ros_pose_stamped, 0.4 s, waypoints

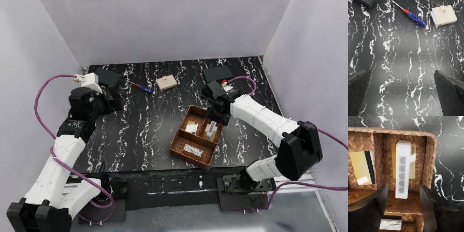R 258 -194 131, 41 -18 -89, -41 -91 0, 46. L 317 252 231, 89 -13 -44, -1 -97 26, 91. Camera -153 11 868, 51 -2 -86, -6 -100 -1
right_pose: {position: {x: 0.2585, y: -0.1943, z: 0.1306}, orientation: {x: 0.952, y: -0.203, z: 0.225, w: 0.046}}
right_gripper: {position: 0.0465}
left_pose: {position: {x: 0.3173, y: 0.2517, z: 0.2313}, orientation: {x: 0.845, y: 0.065, z: 0.519, w: 0.114}}
left_gripper: {position: 0.0908}

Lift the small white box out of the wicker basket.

right_pose: {position: {x: 0.2568, y: -0.1933, z: 0.1315}, orientation: {x: 0.950, y: -0.218, z: 0.217, w: 0.055}}
right_gripper: {position: 0.0457}
left_pose: {position: {x: 0.3173, y: 0.2517, z: 0.2314}, orientation: {x: 0.845, y: 0.065, z: 0.519, w: 0.114}}
